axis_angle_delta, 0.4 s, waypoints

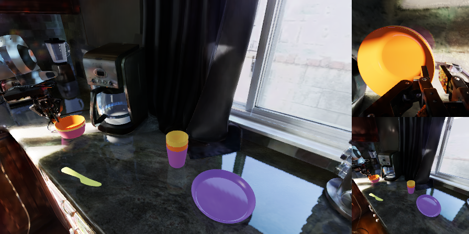R 421 467 74, 14 -17 -98, -69 69 -21, 21. Camera 209 -399 480, 68 56 -47, 64 -77 1

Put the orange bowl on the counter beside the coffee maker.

position: 0.0 -0.2 -0.3; rotation: 0.75 -0.61 -0.25 1.3; gripper: 2.2
